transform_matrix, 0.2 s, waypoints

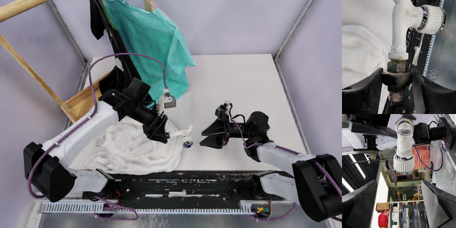R 157 -83 209, 5 100 0, -15 1 -99, 66. L 167 63 199, -15 -75 -65, -84 -25 49, 41. Camera -110 13 856, 49 3 -87, 1 -100 -3
right matrix: 0.988 -0.146 0.051 0.157 -0.050 0.007 0.999 -0.083 -0.146 -0.989 0.000 0.209; gripper: 0.066
left matrix: 0.526 -0.836 -0.153 0.167 -0.617 -0.252 -0.746 0.063 0.585 0.487 -0.648 0.199; gripper: 0.041

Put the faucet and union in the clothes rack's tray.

right matrix: 0.988 -0.074 0.136 0.175 -0.140 -0.053 0.989 -0.075 -0.066 -0.996 -0.063 0.202; gripper: 0.067
left matrix: 0.692 -0.721 0.051 0.187 -0.431 -0.469 -0.771 0.064 0.579 0.511 -0.635 0.192; gripper: 0.000
